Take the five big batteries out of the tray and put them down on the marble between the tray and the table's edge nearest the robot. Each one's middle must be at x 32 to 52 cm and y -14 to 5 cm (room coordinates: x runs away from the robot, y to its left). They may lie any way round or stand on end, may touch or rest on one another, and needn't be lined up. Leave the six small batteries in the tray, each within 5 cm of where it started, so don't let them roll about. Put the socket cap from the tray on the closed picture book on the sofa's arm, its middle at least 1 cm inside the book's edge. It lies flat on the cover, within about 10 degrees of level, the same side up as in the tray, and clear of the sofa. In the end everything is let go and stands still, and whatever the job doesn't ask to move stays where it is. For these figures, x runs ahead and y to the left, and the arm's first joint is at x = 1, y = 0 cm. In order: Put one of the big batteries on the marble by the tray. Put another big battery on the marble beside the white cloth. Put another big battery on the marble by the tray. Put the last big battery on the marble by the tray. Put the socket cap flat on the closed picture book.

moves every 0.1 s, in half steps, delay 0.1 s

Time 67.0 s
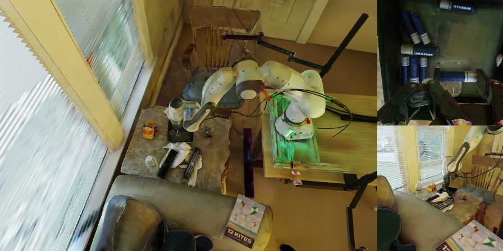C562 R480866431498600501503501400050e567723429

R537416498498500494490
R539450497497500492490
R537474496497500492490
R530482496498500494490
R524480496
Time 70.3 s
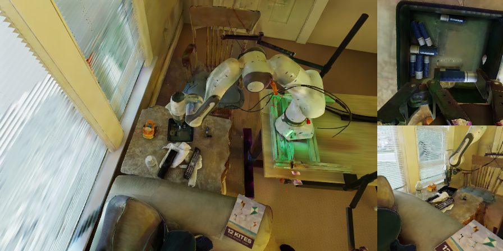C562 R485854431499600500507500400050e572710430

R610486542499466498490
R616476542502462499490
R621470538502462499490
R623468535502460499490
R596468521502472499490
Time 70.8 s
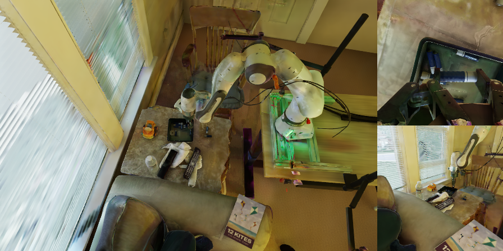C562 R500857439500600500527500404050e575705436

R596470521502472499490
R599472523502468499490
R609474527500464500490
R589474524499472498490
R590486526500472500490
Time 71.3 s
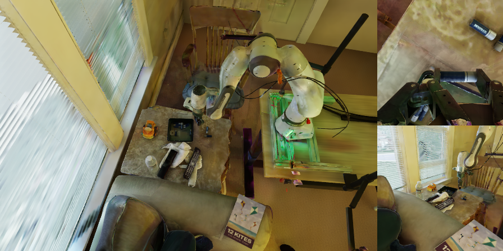C562 R514857444500600500543500410050e580699440

R590496526500468500490
R596508526502464499490
R586532521502462499490
R570552518502462499490
R549556513500468500490
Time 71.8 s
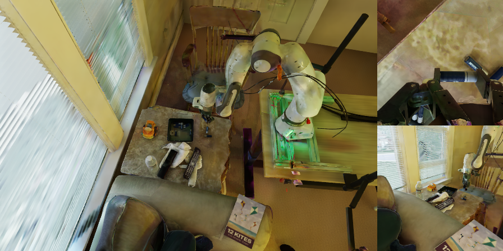C562 R528860449500600500559500420050e582698445

R530566507500474500490
R517570505501480502490
R506562506503486501490
R500552506503490501490
R498536507503492501490
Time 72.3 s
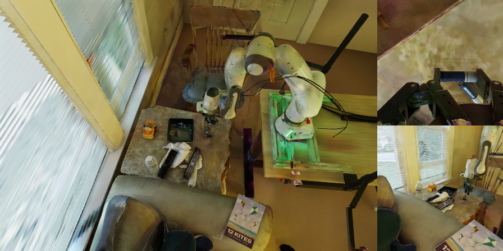C562 R533871449500600498568499427050e578706448

R498524505503494501490
R498512507504494501490
R501504508504494501490
R500500506504494501490
R502498506
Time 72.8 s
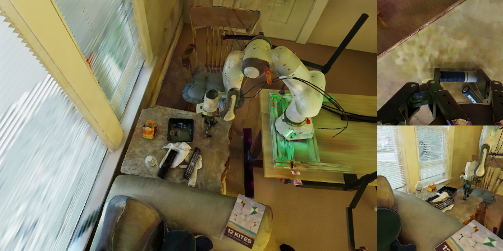C562 R532876449500600498569499428050e576710448

R502498506504496499514
R505498507502496499511
R504498505502498499511
R503498503
hold
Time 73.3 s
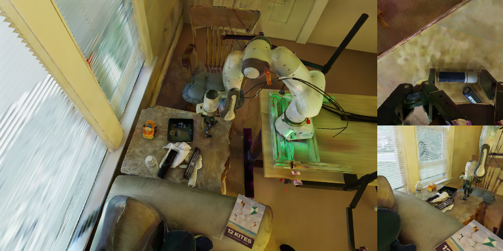C562 R532876450500600499571499429061e576710447

hold
hold
hold
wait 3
R508478499
R516458498
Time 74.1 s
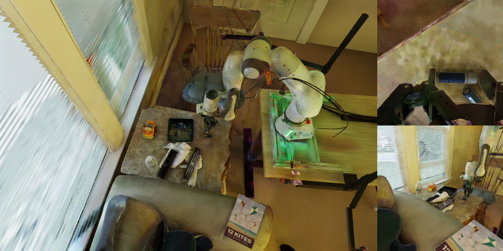C562 R532876450500600500571500429061e576709447

R509420495500486500500
R502386493500472500500
R476392485499462498500
R455408482499458496500
R449436482499460496500
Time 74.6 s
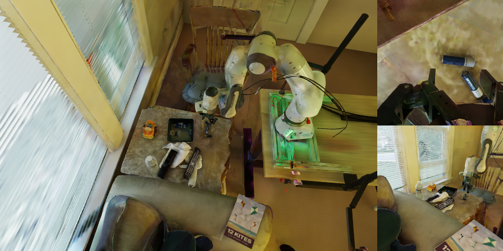C562 R528865449498600501578502437061e580702447

R438466479499460496500
R426488477499460496500
R423502480499460496500
R414510479497460497500
R408518479497458497500
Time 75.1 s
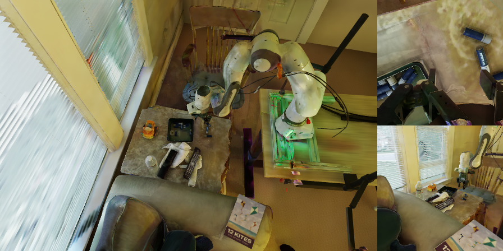C562 R516857444499600502589502455061e582699446

R412522480495462498500
R408524479495460498500
R410524479495462498500
R417522480495464498500
R431520486495472498500
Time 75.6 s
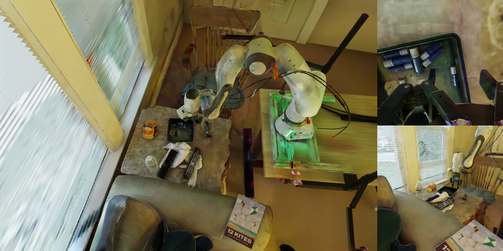C562 R501858440499600502597502476061e578706447

R443518488494476496500
R452516489496478495500
R458514489497480497500
R463512490495482498500
R469512490495484498500
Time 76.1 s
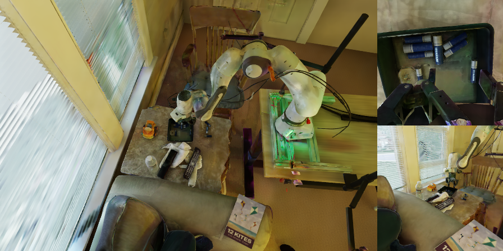C562 R492859438499600502599501487061e575712447

R473512490495484498500
R473512490497486497500
R476510492497486497500
R478510491497486497500
R484510491497488497500
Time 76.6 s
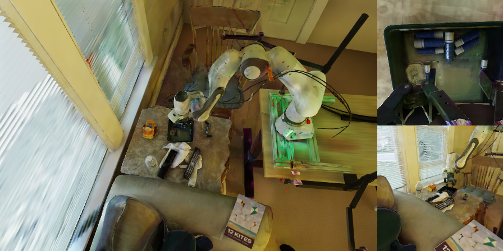C562 R488860437498600502600502493061e574715447

R489510493496490495500
R494510494494492496500
R494508496495494498500
R496508495495494498500
R496506495495494498500
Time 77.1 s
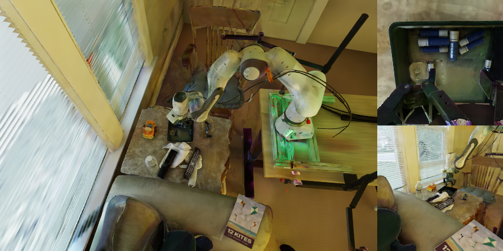C562 R486860437499600502600501495061e573716447

R499506496495496498500
R497504497
hold
hold
hold
